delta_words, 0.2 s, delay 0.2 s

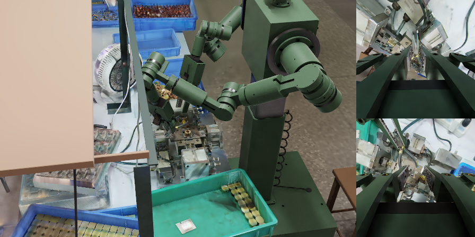R 16 1130 1504, -23 95 -20, -54 4 84, 37. L -31 1171 1413, 24 91 35, -82 0 57, 17. Camera 1346, 0 62 78, 100 0 0

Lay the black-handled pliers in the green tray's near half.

R left 22 down 7 away 106 tipnear 7 cw 10 tipright 6 open 1 L right 54 down 4 near 96 ccw 8 close 15
